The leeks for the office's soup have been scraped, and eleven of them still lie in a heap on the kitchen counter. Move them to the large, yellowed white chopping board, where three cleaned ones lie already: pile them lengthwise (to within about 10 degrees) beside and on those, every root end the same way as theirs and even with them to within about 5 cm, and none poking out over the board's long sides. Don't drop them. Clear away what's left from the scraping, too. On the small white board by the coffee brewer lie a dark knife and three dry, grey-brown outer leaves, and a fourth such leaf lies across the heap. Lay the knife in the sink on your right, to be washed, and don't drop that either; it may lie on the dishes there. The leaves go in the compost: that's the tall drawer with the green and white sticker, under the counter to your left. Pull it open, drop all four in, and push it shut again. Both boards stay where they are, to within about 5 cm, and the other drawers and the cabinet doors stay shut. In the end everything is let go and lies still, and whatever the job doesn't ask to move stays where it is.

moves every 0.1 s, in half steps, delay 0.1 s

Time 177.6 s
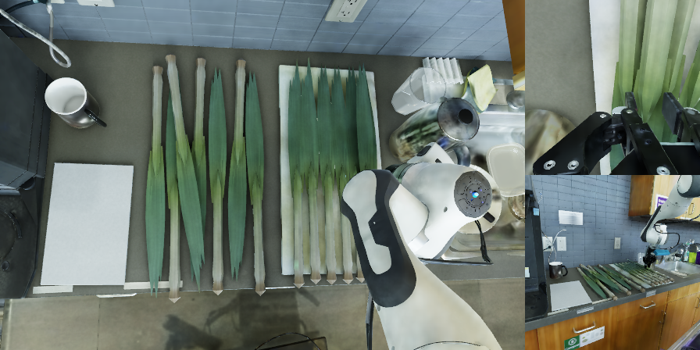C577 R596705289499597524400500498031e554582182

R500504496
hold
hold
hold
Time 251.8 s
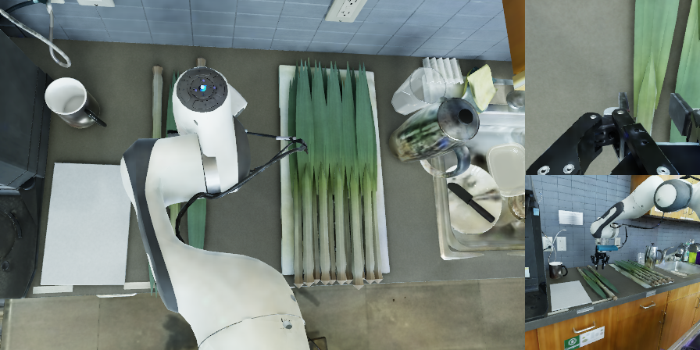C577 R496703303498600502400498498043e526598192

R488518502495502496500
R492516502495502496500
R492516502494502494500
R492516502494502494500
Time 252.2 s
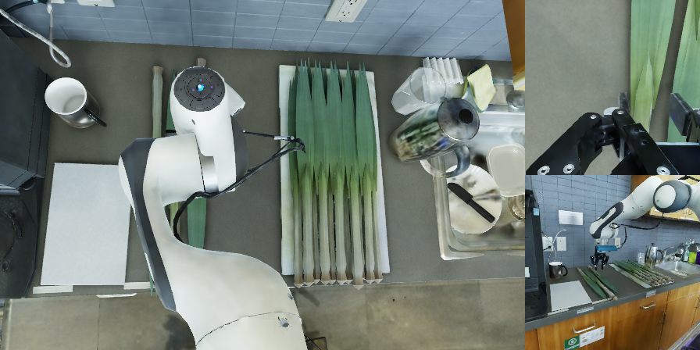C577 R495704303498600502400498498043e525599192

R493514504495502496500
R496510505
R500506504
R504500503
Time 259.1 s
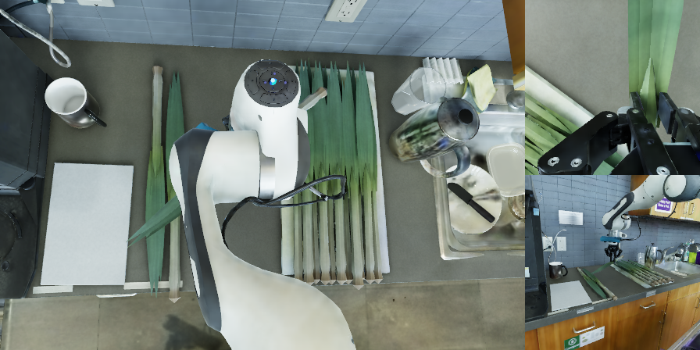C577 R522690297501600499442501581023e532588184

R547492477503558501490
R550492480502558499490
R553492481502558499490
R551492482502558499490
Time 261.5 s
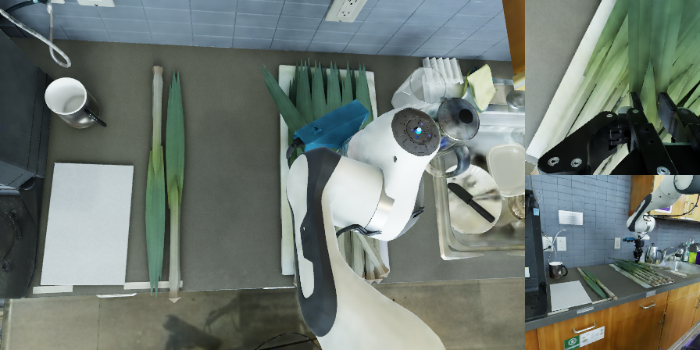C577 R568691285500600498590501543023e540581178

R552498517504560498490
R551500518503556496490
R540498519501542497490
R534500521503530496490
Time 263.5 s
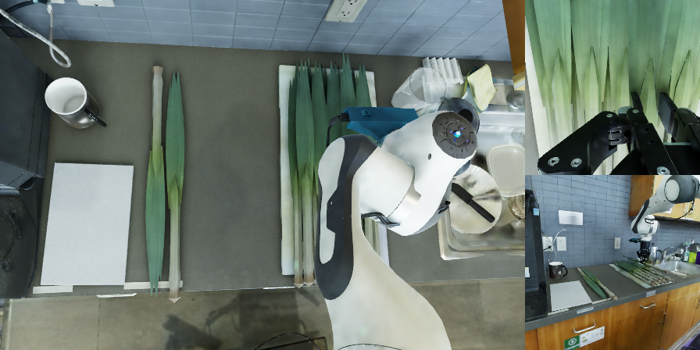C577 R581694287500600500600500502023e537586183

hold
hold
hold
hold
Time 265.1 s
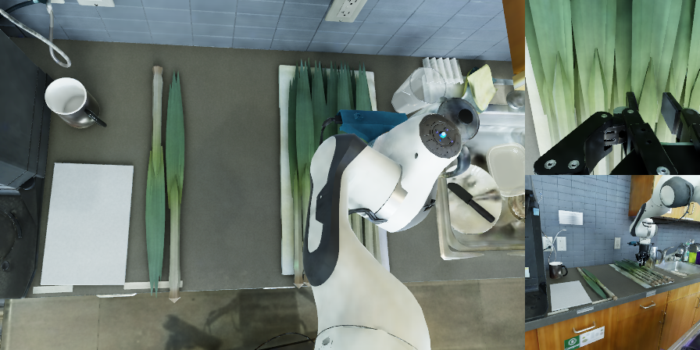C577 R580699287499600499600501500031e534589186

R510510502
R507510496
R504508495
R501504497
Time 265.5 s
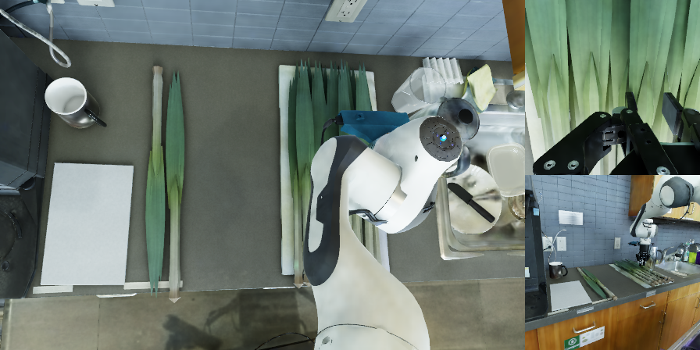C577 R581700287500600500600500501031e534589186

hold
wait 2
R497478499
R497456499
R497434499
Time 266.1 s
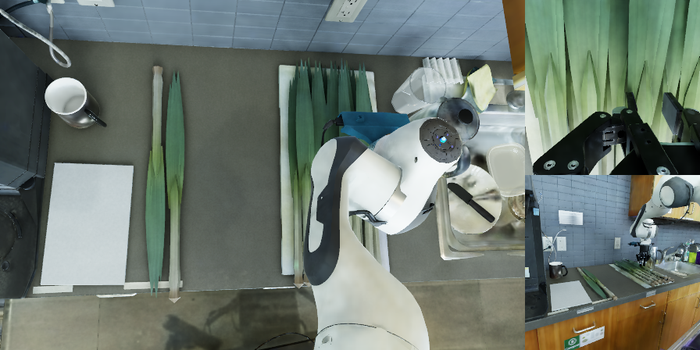C577 R582700287500600501600500501031e534589186

R495418498
R474434494496484502500
R453456489495468503500e503478471
R440476485494454501500e501480472
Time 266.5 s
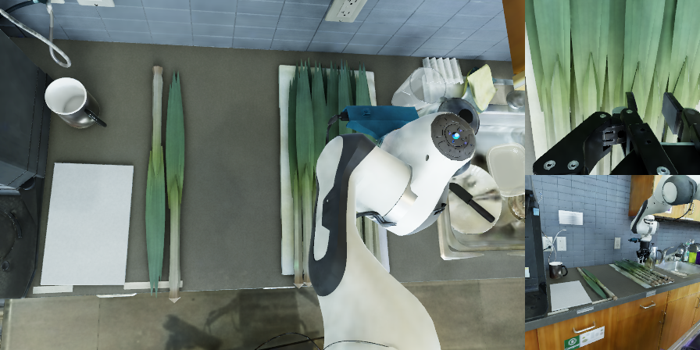C577 R580692289500600503600500507031e534587183

R435488480493448499500
R434492479493446499500
R433494477494444501500
R434490479495444503500
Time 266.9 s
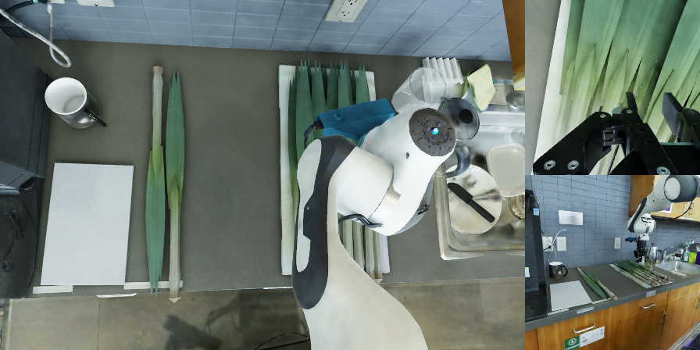C577 R571692288501600501594498534031e533585181

R436488478496444502500
R437486479496444502500
R435486480499444503500
R434486483499442503500
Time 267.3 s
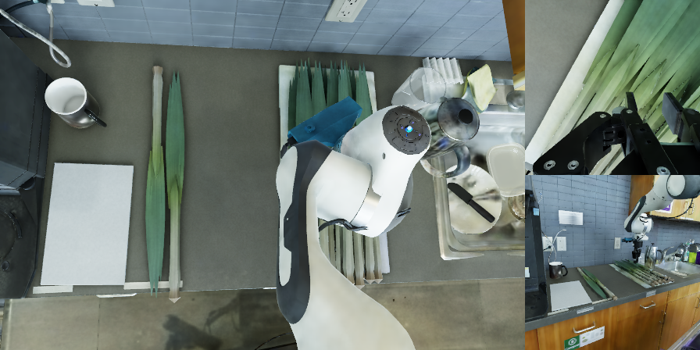C577 R562692287501600500581499559031e533584178

R436488482499442503500
R436488482498444501500
R439488483500444500500
R439488483500444500500
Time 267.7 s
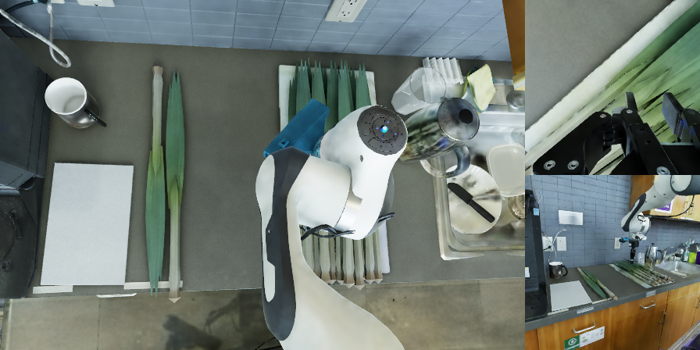C577 R553692286500600500561500579031e534582176

R439490483500444500500
R440490482500442500500
R440488482500442500500
R441488484500444500500
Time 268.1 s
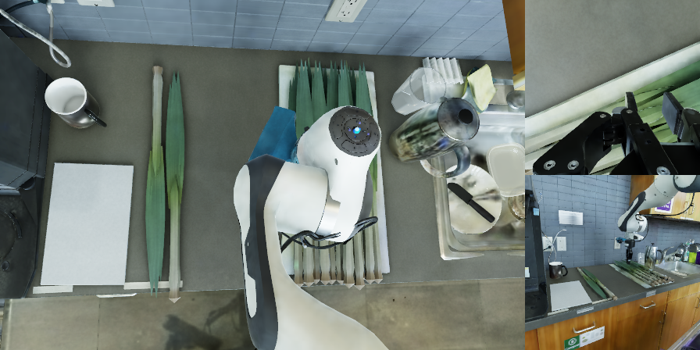C577 R543692286500600501535500594031e534581174

R441488484499444498500
R443490483499444498500
R444492485499444498500
R444498485499444498500
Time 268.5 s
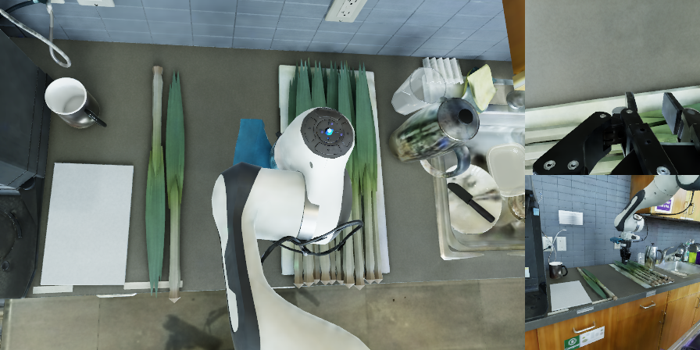C577 R534692284500600500508500600031e533581173

R445500486499444498500
R446506488499442498500
R445508491499442498500
R448510492501444497500
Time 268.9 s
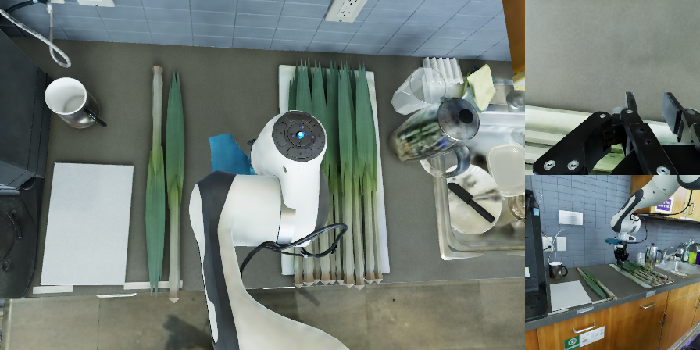C577 R524694283498600500479499598031e532581173

R449514493500444496500e504502507
R452516496500444496505
R452518496500444496505
R454514500500444496500
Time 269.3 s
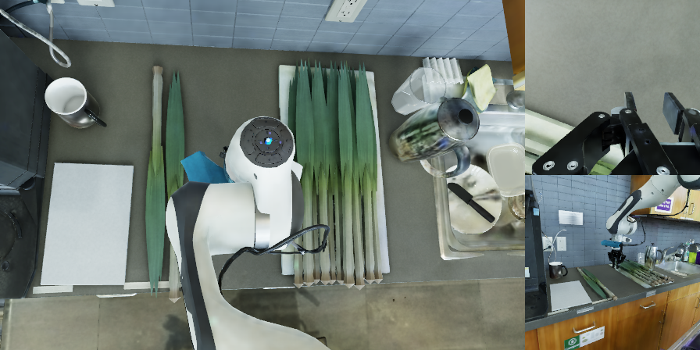C577 R515697281498600500452499588036e531582173

R454516502500444496500
R453518505500444496500
R454520507499444494500
R452522508501444493500
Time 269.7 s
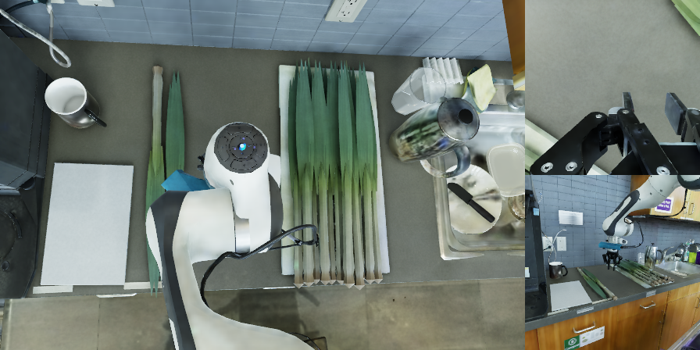C577 R506699280497600500429498570036e530583174

R453524509501444493500
R451522510501444493500
R451522510501444493500
R452518512501444493500
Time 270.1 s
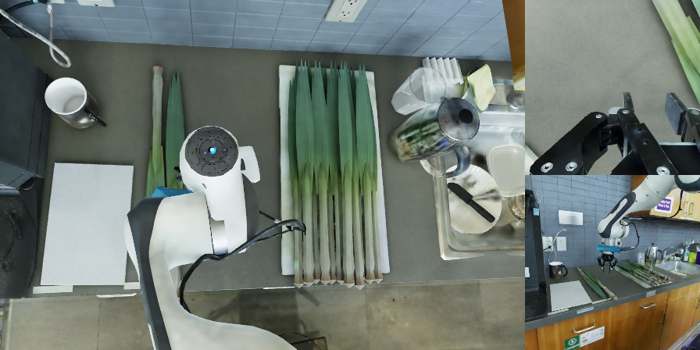C577 R497702279498600500412498547036e527585175

R452516512501444493500
R468510513499460494500
R473508512500464496500
R477506512500466496500
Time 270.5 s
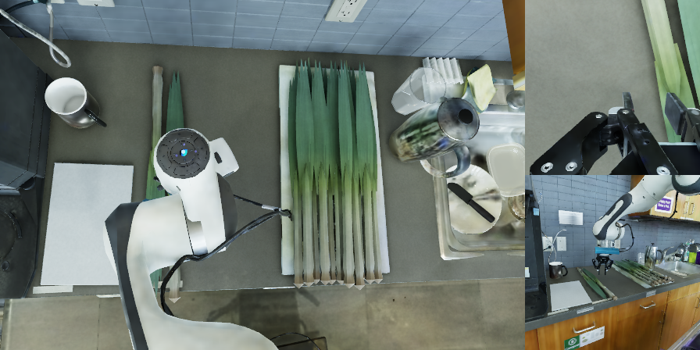C577 R490704279498600500403498525036e525586177

R476506511499466494500
R483506511499476494500
R485506510499478494500
R489506508499480494500
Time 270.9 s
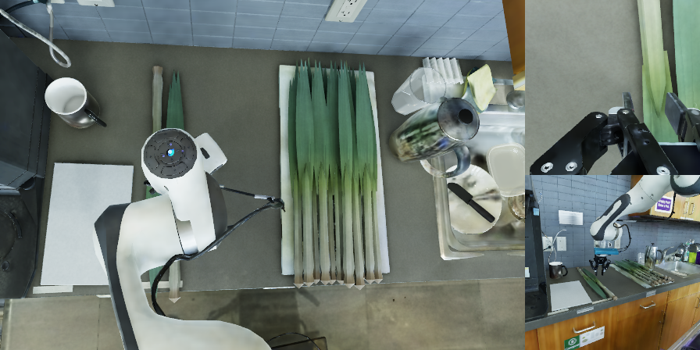C577 R486705279497600501401497512036e524587178

R489506508499480494500
R489504508499480494500
R489504508499480494500
R489504508499480494500
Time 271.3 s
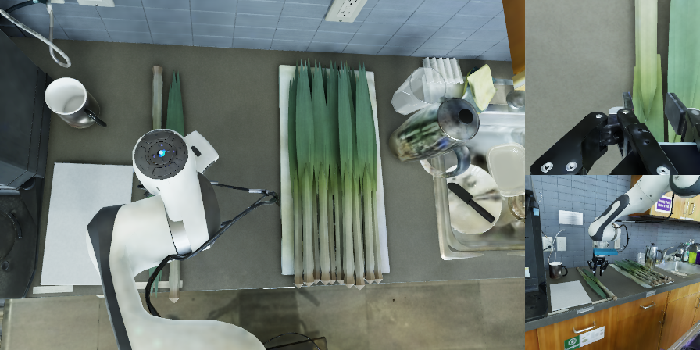C577 R483705279497600501400497502036e524588178

R495504507499486494500
R500504509499492494500
R505504509499496494500
R506502511499496494500
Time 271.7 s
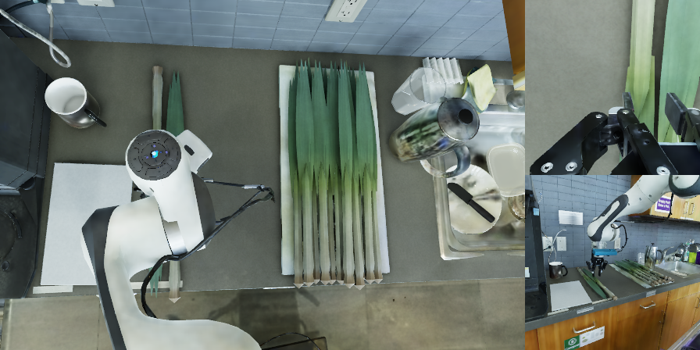C577 R481706279497600501400497497036e523589178

R506502511499496494500
R505502509499498494500
R506502506497498495500
R504502503
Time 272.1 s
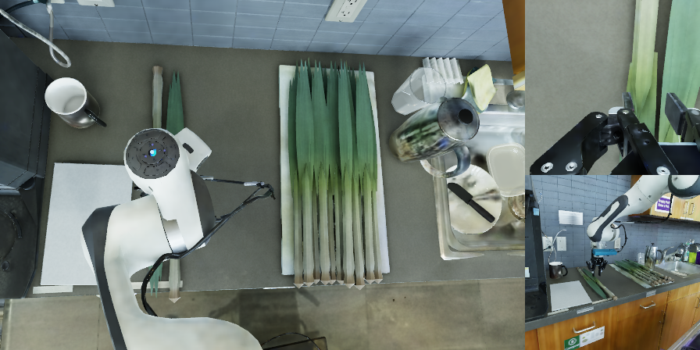C577 R482706280499600501400499495036e523589179

hold
hold
hold
R500498496
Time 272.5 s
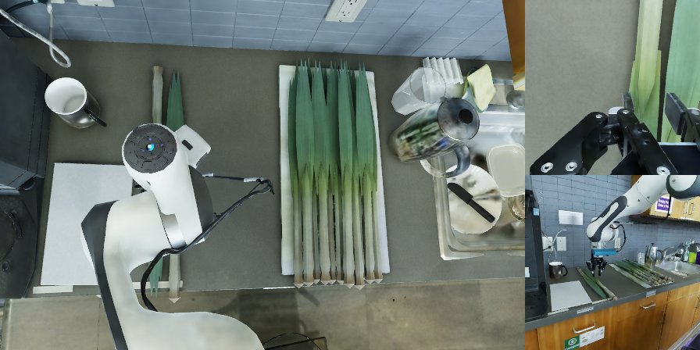C577 R482706280500600500400500495036e523590180

hold
hold
hold
R501512493
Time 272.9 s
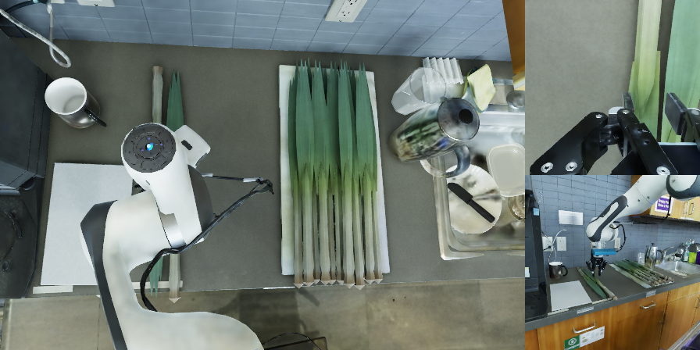C577 R482706280500600500400500495036e523590180

R501524488
R501532486
R503534485
R502530487
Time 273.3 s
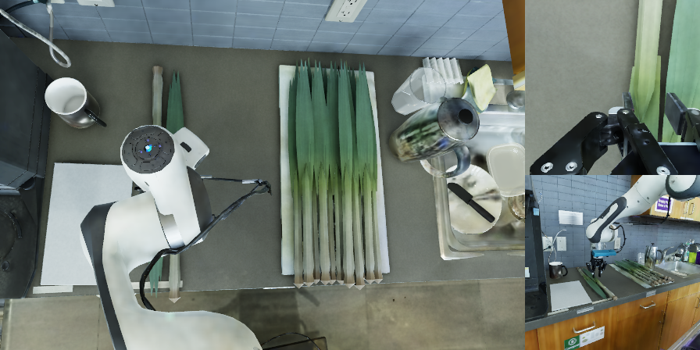C577 R482709279501600498400501495036e522591180

R501526493
R501524497
R499524498
R500526500505500504500
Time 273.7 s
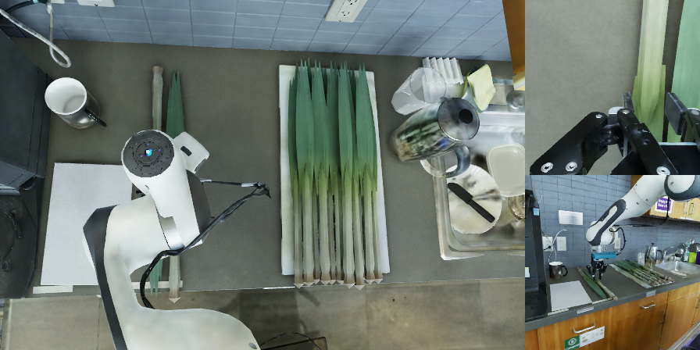C577 R482712278502600498400502495036e522591181

R500522500505500504500
R498518501505500504500
R498512501505502504500
R498508501505502504500
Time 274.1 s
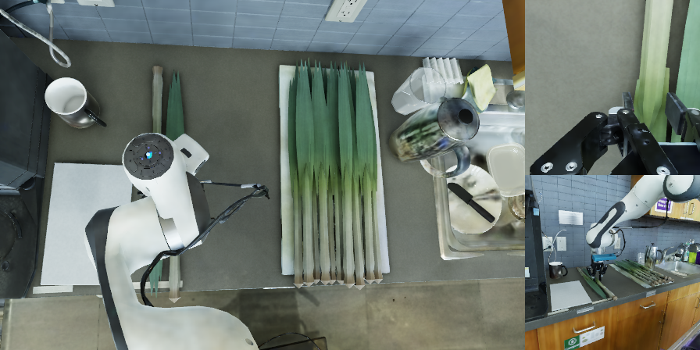C577 R483714278502600498400502495036e521592181

R498506501505502504500
R498506501505500504500
R498504496
R497502495
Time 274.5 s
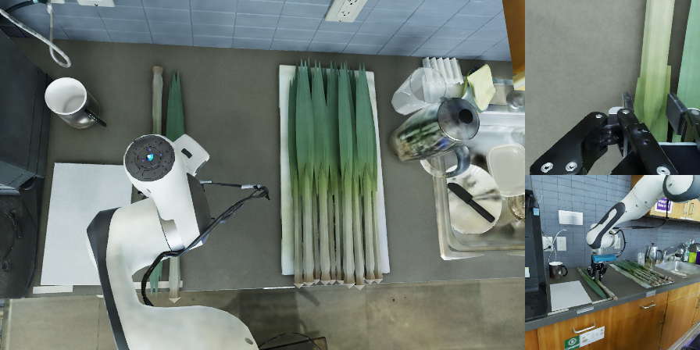C577 R483715278501600500400501496036e521592181

R497498495
R498496496
R500494496
R500494496
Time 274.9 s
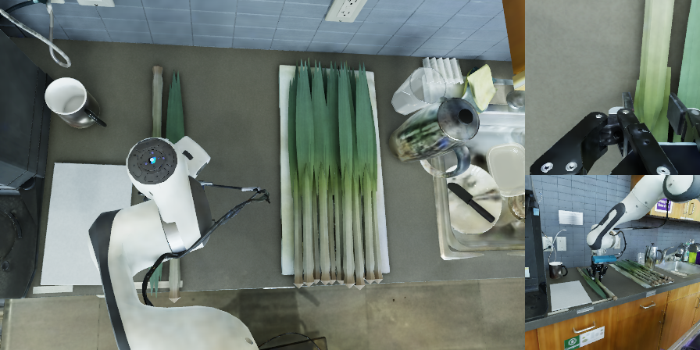C577 R482715278501600500400501496036e521592181

R500494496
R501496497
hold
hold
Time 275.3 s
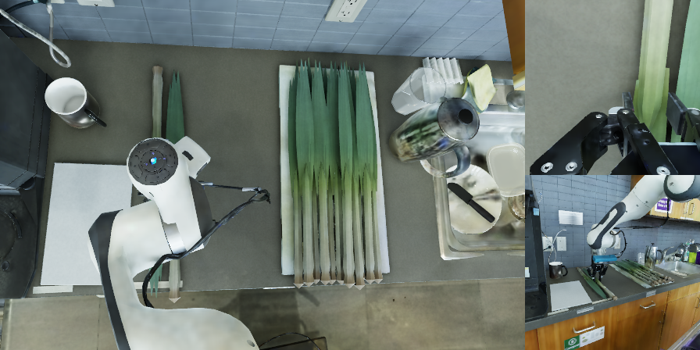C577 R482715278500600500400500495036e521592181

hold
hold
hold
R501500502500502500464
R501500502500502500464
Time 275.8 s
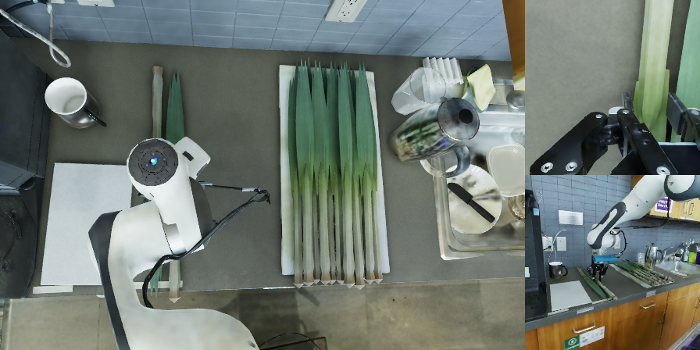C577 R482715278500600500400500495033e521591181

R501500502500500500467
R503500501500500500476
R504500503500500500477
R503500501500500500477
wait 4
R503472501
R501444502
R510406502
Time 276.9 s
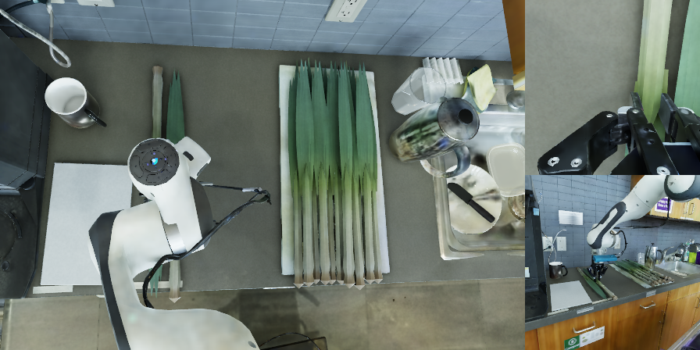C577 R483713278499600501400499496023e522590180

R517374498
R539380497
R561400499
R572428500
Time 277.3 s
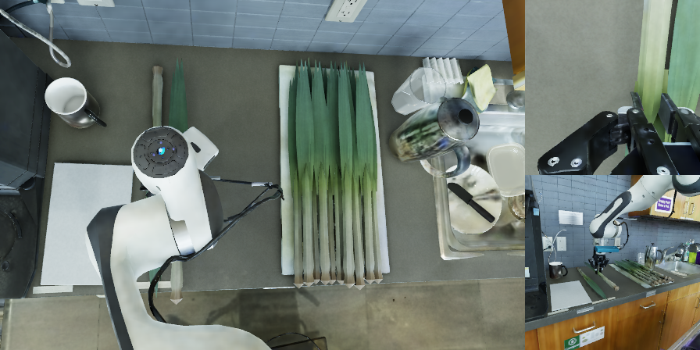C577 R487697279498600501400498496023e527585176

R585456498497500495490
R591470496497500495490
R595474499497500495490
R571476496
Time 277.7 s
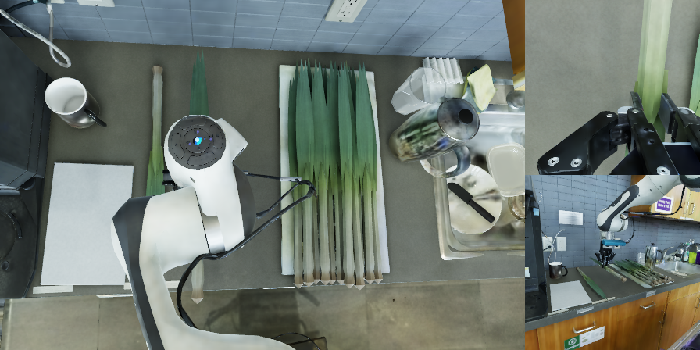C577 R500692281498600501400498497023e532582174

R573476497
R576478498
R588478498
R572480498
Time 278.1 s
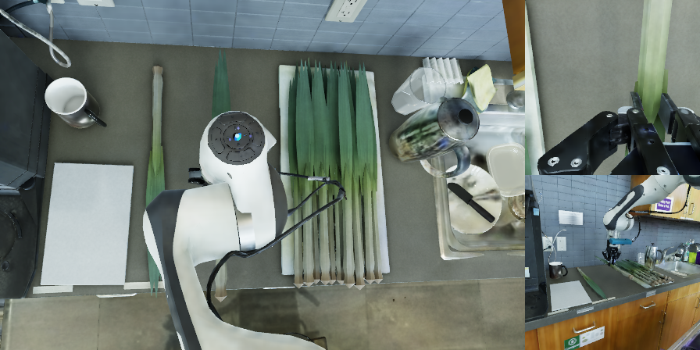C577 R511691282498600501400498498023e536580173

R574482499
R577486500498500496490
R587488501
R571488501
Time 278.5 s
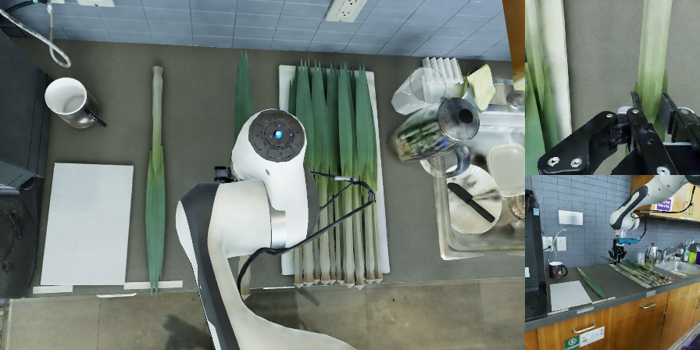C577 R523690282498600500400498498023e540579173

R573488501
R574486503
R585486506
R569486506
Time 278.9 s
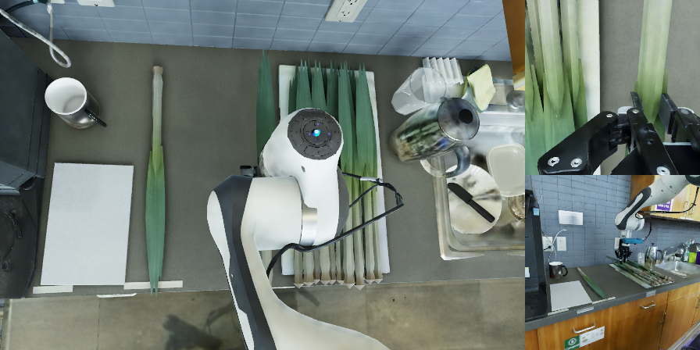C577 R535690283499600500400499499023e543578173

R574488506
R575488505501500497490
R585488506
R567488507
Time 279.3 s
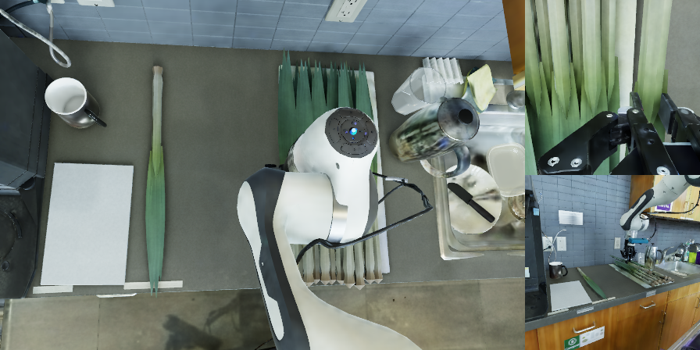C577 R547690284499600500400499499023e545578174

R570490508
R571492510
R575494512
R564494513e525504512
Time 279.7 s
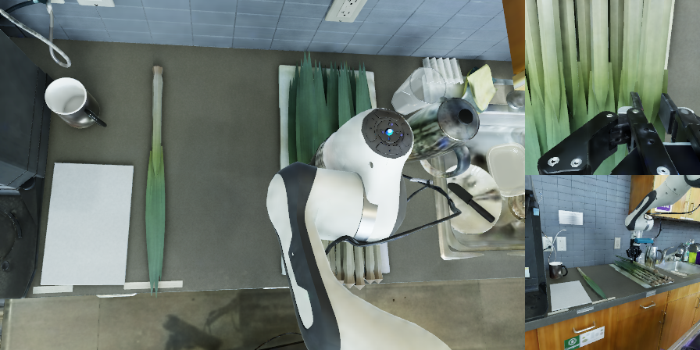C577 R559690284499600500400499499023e548578174

R552504513e520506516
R540510515499500498490
R530512518
R524514519
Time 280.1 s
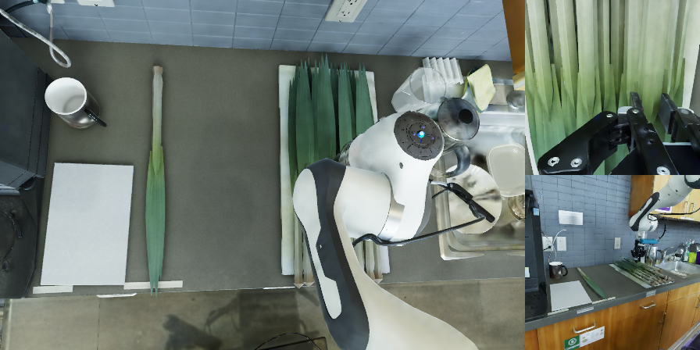C577 R567691283499600499400499500023e550578175

R519514522
R515512524
R514510526
R514508526
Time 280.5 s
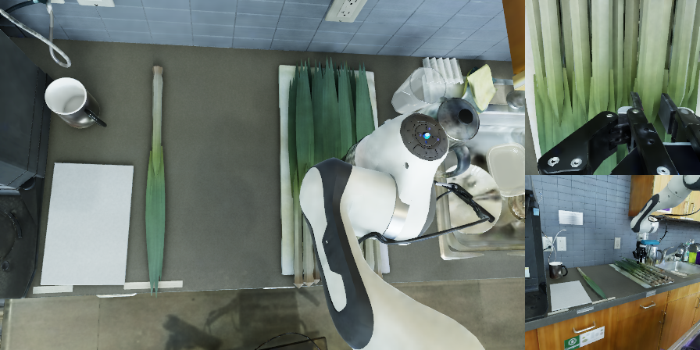C577 R570693283499600498400499500023e551579177

R514508526
R511506528
R505504527
R501502527
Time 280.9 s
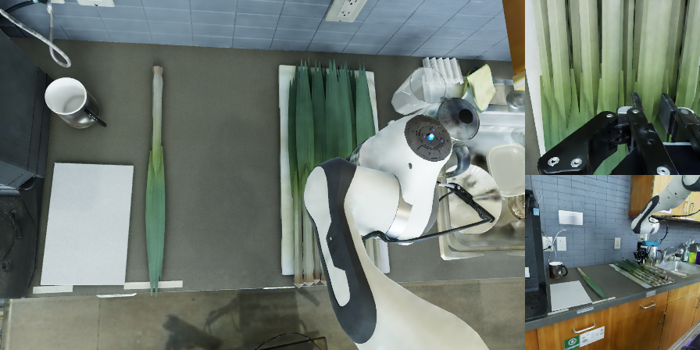C577 R573695283500600498400500500023e551579177

R498500526
R496498527
R496498527
R497498524
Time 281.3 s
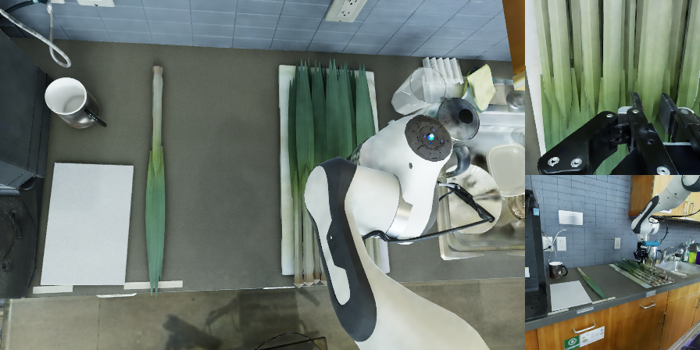C577 R572694284500600499400500499023e551580178

R501500518
R501502511
R502502504
hold
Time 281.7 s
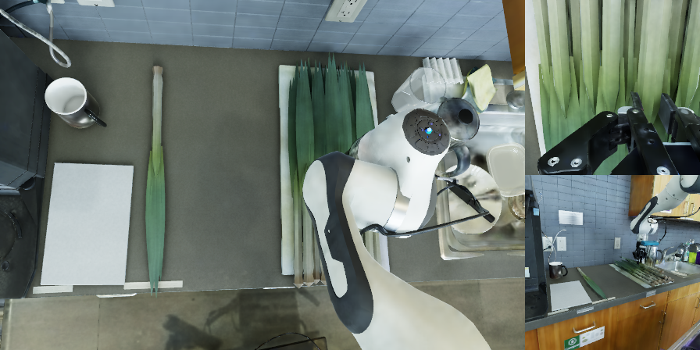C577 R573695287500600500400500499023e551580179

hold
R498496496
R498496496
R498496496
R498498496
R498498496
R498498496
R498498496
R498512496
R500528496500502500490
R500538496
R503548496
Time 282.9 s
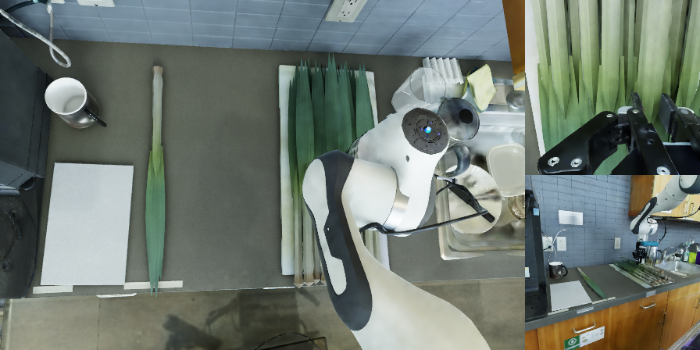C577 R572696287500600499400500500023e551581180

R504540498
R504528500
R504518500502500499514
R504512500503500501509
